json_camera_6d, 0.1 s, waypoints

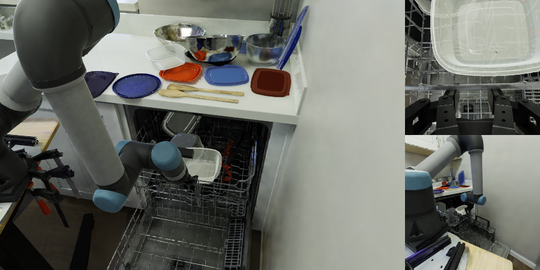R -74 177 970, 9 43 90, 98 13 -16, 36. Camera 521, -1 -76 -65
{"arm": {"position": [-0.074, 0.177, 0.970], "rotation": [0.186, -0.893, 0.409, 0.978, 0.129, -0.163], "gripper": 0.036}}

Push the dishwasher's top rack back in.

{"arm": {"position": [-0.069, 0.158, 0.993], "rotation": [0.181, -0.890, 0.418, 0.980, 0.127, -0.154], "gripper": 0.036}}
